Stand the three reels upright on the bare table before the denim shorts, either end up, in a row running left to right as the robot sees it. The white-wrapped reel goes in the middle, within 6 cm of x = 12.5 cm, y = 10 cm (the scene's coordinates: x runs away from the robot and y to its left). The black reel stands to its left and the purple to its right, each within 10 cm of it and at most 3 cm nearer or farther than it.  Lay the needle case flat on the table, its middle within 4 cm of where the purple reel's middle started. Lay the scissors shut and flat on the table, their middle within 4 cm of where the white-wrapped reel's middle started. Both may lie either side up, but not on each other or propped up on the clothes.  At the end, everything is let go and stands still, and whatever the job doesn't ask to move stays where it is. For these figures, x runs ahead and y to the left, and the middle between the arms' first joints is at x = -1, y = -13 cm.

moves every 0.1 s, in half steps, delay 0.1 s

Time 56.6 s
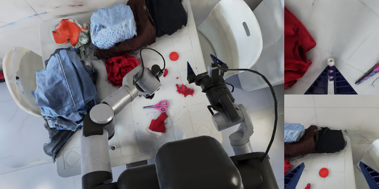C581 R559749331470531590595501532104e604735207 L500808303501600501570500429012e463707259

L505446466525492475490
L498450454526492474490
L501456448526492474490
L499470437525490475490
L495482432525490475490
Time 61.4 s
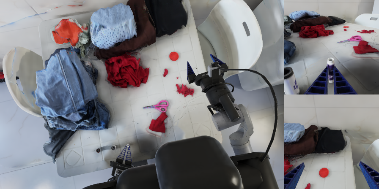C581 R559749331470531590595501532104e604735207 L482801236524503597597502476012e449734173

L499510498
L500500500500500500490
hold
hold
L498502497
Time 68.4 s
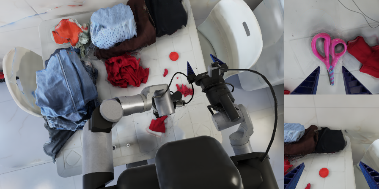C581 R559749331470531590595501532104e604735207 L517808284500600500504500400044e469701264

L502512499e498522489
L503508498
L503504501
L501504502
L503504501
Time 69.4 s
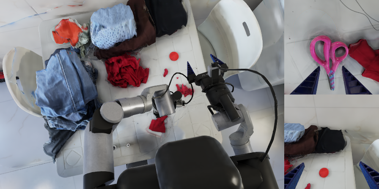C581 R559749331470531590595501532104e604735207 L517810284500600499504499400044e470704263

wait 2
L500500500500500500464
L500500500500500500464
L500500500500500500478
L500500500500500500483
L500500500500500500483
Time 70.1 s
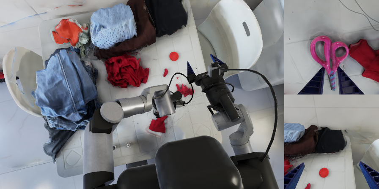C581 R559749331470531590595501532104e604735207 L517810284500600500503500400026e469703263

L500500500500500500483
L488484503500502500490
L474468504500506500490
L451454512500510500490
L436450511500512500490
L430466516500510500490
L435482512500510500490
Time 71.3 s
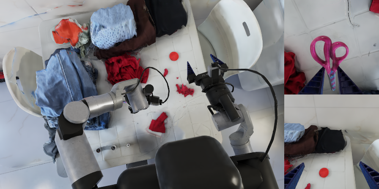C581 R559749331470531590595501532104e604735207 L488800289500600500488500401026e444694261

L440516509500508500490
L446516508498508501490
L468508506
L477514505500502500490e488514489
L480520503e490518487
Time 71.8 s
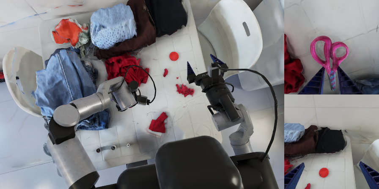C581 R559749331470531590595501532104e604735207 L476803291499600500481500402026e437694258

L476520503500502500490
L483516506
L483514503
L488510503500502500490
L489508502
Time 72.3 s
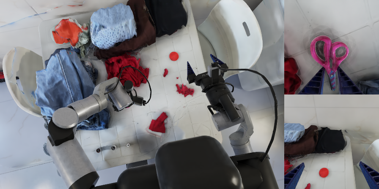C581 R559749331470531590595501532104e604735207 L472808291500600500479500402026e436697256

L489508502
L489508502
L490508504500502500490
L496504500500502500519
L497500499500500500519
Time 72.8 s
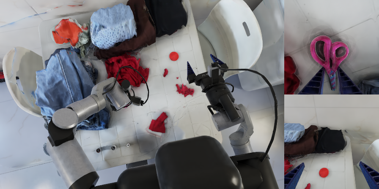C581 R559749331470531590595501532104e604735207 L469810292500600500478500403028e436698255

L500498500500500500514
hold
hold
hold
R494518506493498497500 L500478500
R489536512485496495500 L500456500
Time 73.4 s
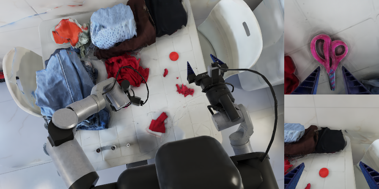C581 R559750331470532590595501532104e604735208 L469809291500600499478499403044e435697255

R483548518481494493500 L500436504
R482554521481494493500 L502428503
R482556521479494492500 L502428503
R482556521478494490489 L498430501501496497500
R480554522480492491489 L490428499500492496500
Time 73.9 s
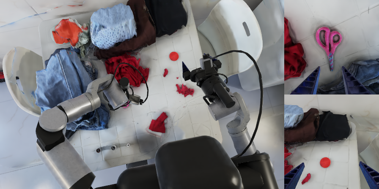C581 R555763335468549581593501536102e604736221 L468793291500600499478499402044e429687255

R481556519480492491494 L487430498501490497500
R486558518479494489484 L485434498501488494500
R482556521478494490484 L480434494500486493500e461472468
R484554519480494491491 L474436495501484494500e463474467
R483556522479494489488 L470444490500484493500
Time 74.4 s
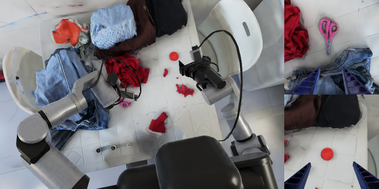C581 R551777340468566568591501541079e602736237 L463775290504600499490500401044e421677249

R482564521476492489489 L458448486500482493500
R482552521480494491494 L459454488500484493500
R484554517481494488500 L456464485500484493500
R481556519481494488500 L447470483501482494500
R481552519480494491500 L446474482501484494500
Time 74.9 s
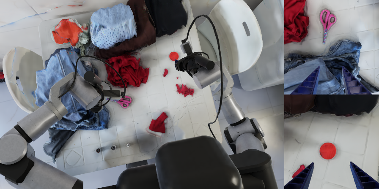C581 R547792345472580553588500547068e595732252 L452764286511599500506500400044e412670238

R490530511487496494500 L471484487501492494500
R492522510491498494500 L476490491501492497500
R489526509491496494500 L475490490501492497500
R487522510491496494500 L470490490501492497500
R492518510492498495500 L478494490501494497500
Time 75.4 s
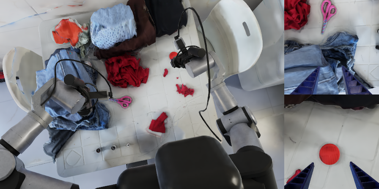C581 R544800348476587543587500550068e587728262 L443760283514599502515500401044e407666228

R493514507493498497500 L482494494501496497500
R494512506 L487494494501496497500
R494510506496500498500 L486496497
R495510503e494482520 L488496496500496500500e494506487
R493508504496498498500e494482520 L489496497e495506489
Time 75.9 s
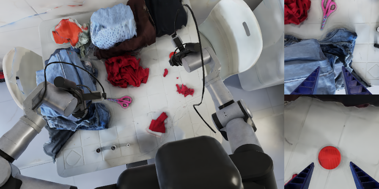C581 R542803350477589538586501550068e582724267 L439758281516599503519500402044e406664224

R500510504495496496500 L489496497501496497500
R496506505 L491498496
R497504502 L493498500
L498500501
hold
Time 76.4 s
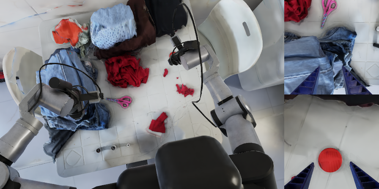C581 R542805351478591536586500551068e580721270 L437758280517599503521500402044e405665222

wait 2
R497504502
R496510500
R496512500
R496514500
R497510499
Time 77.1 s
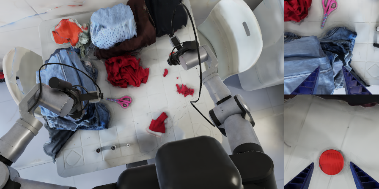C581 R541807351478591536586500552068e579721271 L437758280517599503521500402044e405665222

R499506498
R500506500
R500506500
R500504500
R500504500
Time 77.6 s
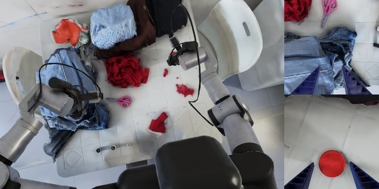C581 R541809351478591536586500552068e577720271 L437758280517599503521500402044e405665222

R500506500
R500506500
R500500500
R500500500
hold
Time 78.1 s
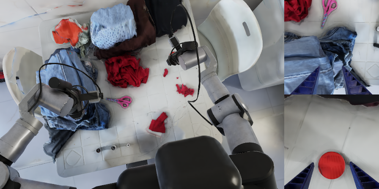C581 R540809352478591536586500552068e577720272 L437758280517599503521500402044e405665222

hold
R500500500500500500468
R500500500500500500468
R500500500500500500480
R500500500500500500487
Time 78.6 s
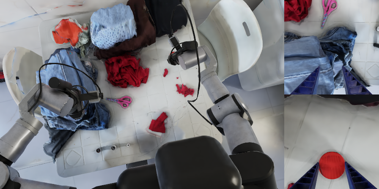C581 R540809352478591536586500552050e577720271 L437758280517599503521500402044e405665222

R500500500500500500487
R500500500500500500487
R494480490500494500490
R486462481500488500490
R469448465503482501490
R456442448503476501490
R452460442500476500490
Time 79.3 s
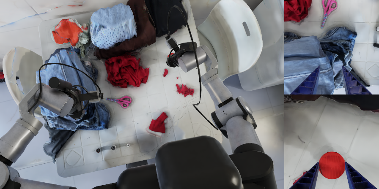C581 R536801346474591534580500560050e581723268 L437758280517599503521500402044e405665222

R453478447500478500490
R458488448500482500490
R456494448500482500490
R453500444500482500490
R451502441500482500490e505508490
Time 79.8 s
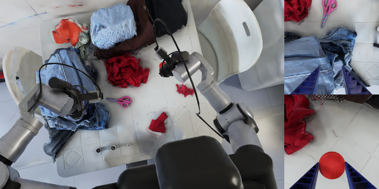C581 R524796333469590529568500573050e584727264 L437758280517599503521500402044e405665222

R472502463500490500490e508500497
R474500466502488499490
R463500455502484499490
R453502440500482500490
R472500463500490500490
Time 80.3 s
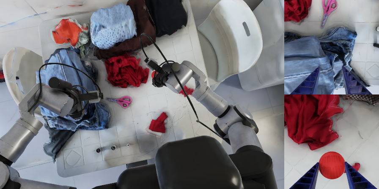C581 R514796321465590525558500581050e584729261 L437758280517599503521500402044e405665222

R472502463499488498490
R462502451499484498490
R451500441500482500490e493500500
R457514446500480500490e497498502
R463524455500478500490
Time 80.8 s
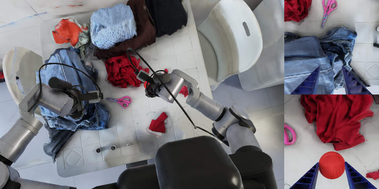C581 R505797309463591520547500588050e582730260 L437758280517599503521500402044e405665222

R472524463500482500490
R482528478500488500490
R493532488500490500490
R499530491499492498490e502494511
R497524492499494498490e503492512
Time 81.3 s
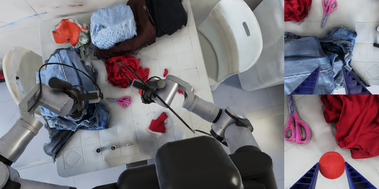C581 R499803302460590515535500594050e580730259 L437758280517599503521500402044e405665222

R499518498502494499490
R501516497
R500516496500496500490
R499518494
R499516494499496498490
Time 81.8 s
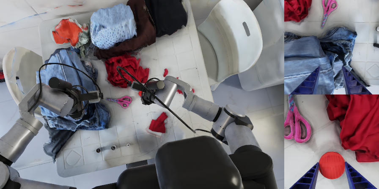C581 R499807302459590514531500595050e580729261 L437758280517599503521500402044e405665222

R500508496499496498518e503490512
R499500498500498500518e507488515
R502498503502500499513
hold
hold
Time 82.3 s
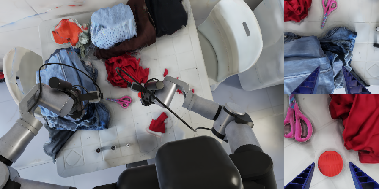C581 R499809301460591512529500596066e580728262 L437758280517599503521500402044e405665222

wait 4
R500484500
R500466500
R499440503
R499422503
R496414505
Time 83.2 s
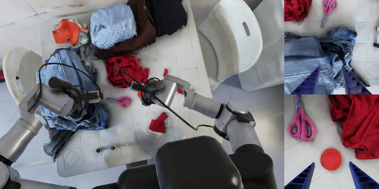C581 R499800301461591512529500596066e581727264 L437758280517599503521500402044e405665222

R495414503
R498414504
R498414504
R498450504
R498484504
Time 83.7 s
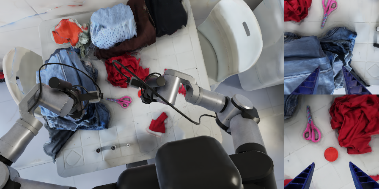C581 R499780301460591512529500596066e583722269 L437758280517599503521500402044e405665222

hold
hold
hold
hold
hold
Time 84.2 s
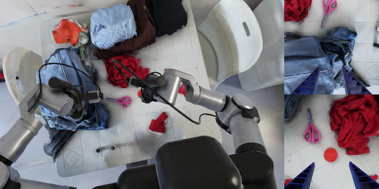C581 R499779301460591513529499596066e583721270 L437758280517599503521500402044e405665222

hold
hold
hold
hold
hold
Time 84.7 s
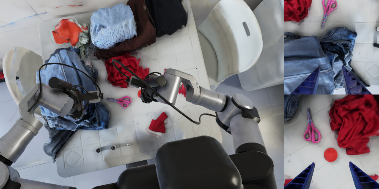C581 R499779301460591513529500596066e583721270 L437758280517599503521500402044e405665222

hold
hold
hold
hold
hold
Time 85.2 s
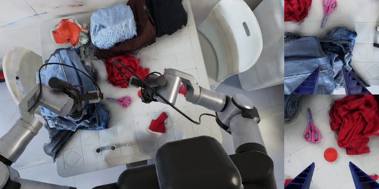C581 R499779301460591513529500596066e583721270 L437758280517599503521500402044e405665222

done
